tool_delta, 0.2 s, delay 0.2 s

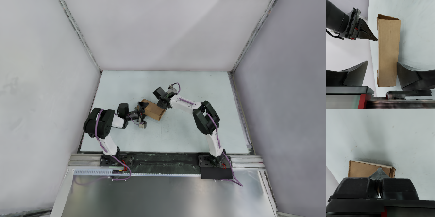R -22 915 555, -6 83 56, 85 34 -40, 0. L -126 917 525, 87 30 38, -16 92 -36, 88. Camera 985, -1 87 50, 100 1 0

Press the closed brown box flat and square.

R493479473507502503500 L500500500500500500501
